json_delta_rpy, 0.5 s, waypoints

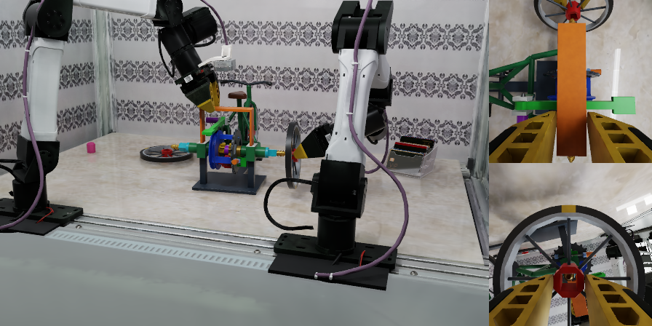R 301 -176 95, -16 86 -49, -97 -5 22, 29. L 285 24 192, 5 -50 -87, -100 -9 -1, 26. Camera -865 -412 398, 92 29 -27, 30 -95 1

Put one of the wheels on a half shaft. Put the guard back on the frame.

{"right": {"position": {"x": 0.1, "y": 0.0, "z": 0.2}, "rotation": {"roll": 0.1, "pitch": 0.0, "yaw": -0.1}, "grip": 0.00}, "left": {"position": {"x": -1.7, "y": 2.6, "z": -18.6}, "rotation": {"roll": 0.4, "pitch": 0.4, "yaw": 0.0}, "grip": 0.00}}
